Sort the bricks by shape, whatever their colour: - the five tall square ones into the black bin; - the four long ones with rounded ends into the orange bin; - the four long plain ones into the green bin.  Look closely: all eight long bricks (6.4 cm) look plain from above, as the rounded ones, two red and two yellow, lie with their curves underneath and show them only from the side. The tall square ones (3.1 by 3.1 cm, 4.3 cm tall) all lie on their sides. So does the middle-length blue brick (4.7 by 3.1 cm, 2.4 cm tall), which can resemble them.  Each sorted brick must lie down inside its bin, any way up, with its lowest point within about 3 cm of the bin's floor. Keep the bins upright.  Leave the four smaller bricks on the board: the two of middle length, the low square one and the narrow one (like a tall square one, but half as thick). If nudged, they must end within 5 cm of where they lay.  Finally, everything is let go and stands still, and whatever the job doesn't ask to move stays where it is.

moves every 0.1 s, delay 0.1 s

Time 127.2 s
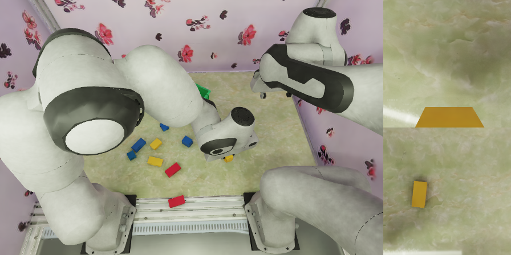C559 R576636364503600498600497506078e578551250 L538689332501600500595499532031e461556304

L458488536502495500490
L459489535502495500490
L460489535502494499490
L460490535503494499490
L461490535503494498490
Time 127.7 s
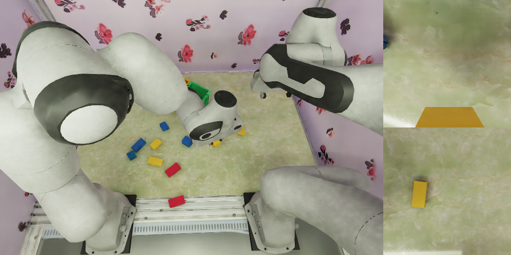C559 R576636364503600498600497506078e578551250 L526687347500600501592500539031e456554306

L461490534503494498490
L461490534503494498490
L462490534502494498490
L462490534502494498490
L462490534503494498490
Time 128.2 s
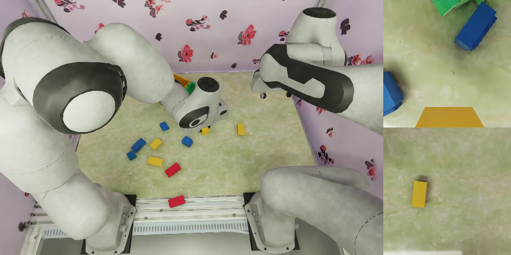C559 R576636364503600498600497506078e578551250 L515687361501600503588498547031e452554309

L463490534503494498490
L464490534503494498490
L465489534502493498490
L466489535502493498490
L467489536503493498490
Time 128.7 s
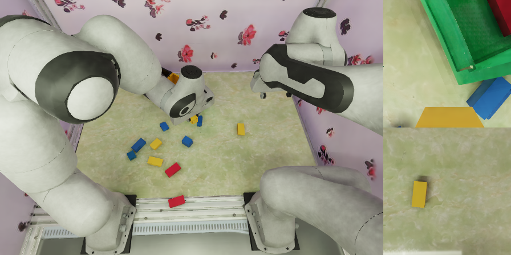C559 R576636364503600498600497506078e578551250 L503686375502600505584496555031e448554312

L468490537503494498490
L468491537502494498490
L469493537502494497490
L469495538502493498490
L469497539502493498490
